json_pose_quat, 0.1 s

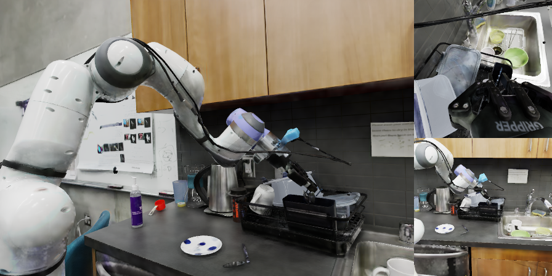R 649 -352 200, 23 -66 -71, -97 -24 -9, 27. Camera -170 -551 387, 81 59 -2, 59 -81 -5
{"arm": {"position": [0.649, -0.352, 0.200], "rotation": [0.201, 0.720, -0.582, 0.321], "gripper": 0.027}}

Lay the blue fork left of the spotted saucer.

{"arm": {"position": [0.649, -0.352, 0.201], "rotation": [0.200, 0.720, -0.582, 0.321], "gripper": 0.026}}
